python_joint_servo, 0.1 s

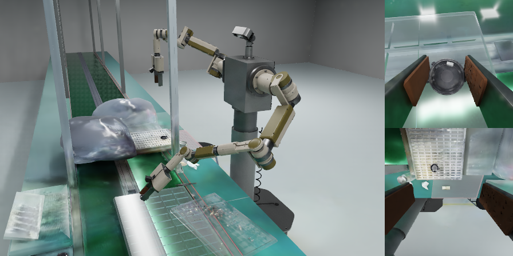R joints 28 39 -102 -67 -108 -125, 423 -376 461, -1 0 -100, -1 -100 0, 84. L joints 36 62 -78 -14 46 -76, 675 237 44, 70 -7 -71, -11 -99 -1, 44. Camera 944 1678 924, -32 -88 -34, -94 34 0
right.servo_j([0.496, 0.679, -1.780, -1.163, -1.882, -2.182])
right.gripper.move(0.084)
left.servo_j([0.620, 1.079, -1.360, -0.241, 0.810, -1.333])
left.gripper.move(0.044)

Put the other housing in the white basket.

left.servo_j([0.580, 1.024, -1.544, -0.320, 0.967, -1.262])
left.gripper.move(0.030)
